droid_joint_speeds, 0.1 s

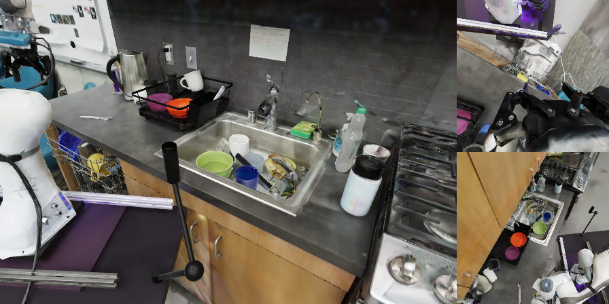R joints 9 -34 10 -146 15 109 8, -159 317 363, -12 -12 -99, -99 -6 13, 88. Camera 594 -501 644, -5 84 -54, 100 7 1

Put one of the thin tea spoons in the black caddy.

[-0.56, 0.22, 0.03, 0.09, 0.04, 0.20, 0.38, 0.00]
